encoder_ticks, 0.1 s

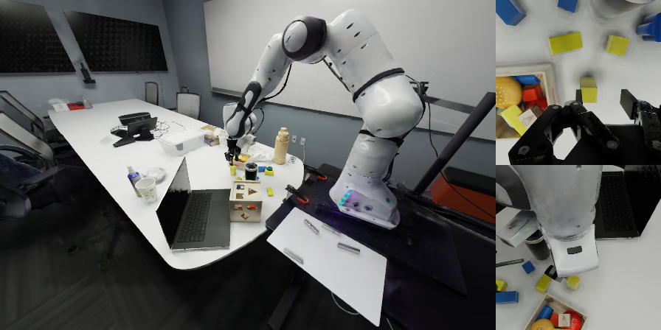R joints 0 45 3 -108 -10 153 -1, 613 35 112, 0 -3 -100, -18 98 -3, 54. Camera 5 608 628, 55 -64 -54, -75 -66 2
2050,2560,2077,816,1940,3790,2035,54

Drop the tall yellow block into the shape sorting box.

2033,2605,2088,864,1952,3790,2023,54
